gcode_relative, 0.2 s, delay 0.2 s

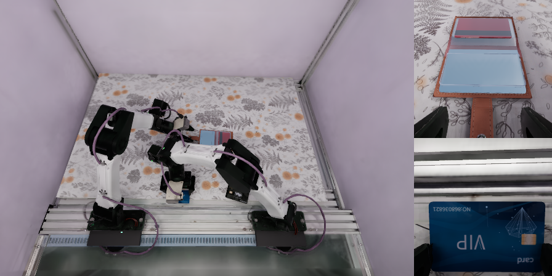R 107 82 20, -40 -3 -92, 1 100 -3, 84. L 365 43 37, -5 -89 -45, -100 5 1, 58. Camera -110 4 850, 49 -4 -87, 0 -100 4

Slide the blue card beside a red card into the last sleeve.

T1 G91 G1 X-0.4 Y0.0 Z0.5 A0.0 B-0.1 C-0.2 S79.6
T2 G91 G1 X0.0 Y0.0 Z0.0 A0.0 B0.0 C0.0 S57.9
